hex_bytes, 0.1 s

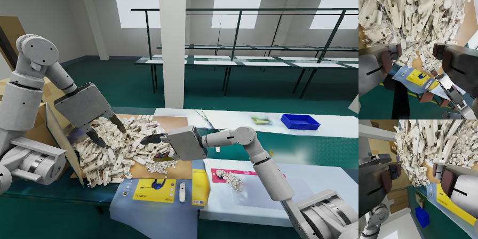R -145 538 531, -83 47 30, 44 88 -16, 101. L -333 488 573, 20 95 22, 77 -30 57, 101. Base. Camera 662, 0 55 83, 100 0 0

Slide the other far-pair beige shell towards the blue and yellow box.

7D97EC8428017FD7F7000800800800800800800018800800800
